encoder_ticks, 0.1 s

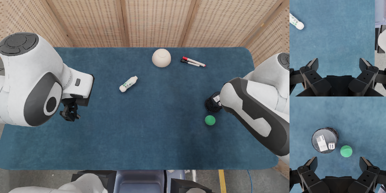R joints 0 -10 -10 -146 -3 137 15, 436 -327 194, 1 0 -100, -93 -37 -1, 85. L joints 0 -40 1 -154 1 112 45, 322 261 296, -4 0 -100, -100 -1 4, 85. Camera 167 7 873, 35 4 -94, 12 -99 0
2044,1931,1939,386,2017,3602,2221,85,2050,1595,2058,298,2059,3318,2564,85

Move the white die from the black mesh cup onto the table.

2048,2034,1928,434,2043,3646,2157,85,2050,1595,2058,298,2059,3318,2564,85
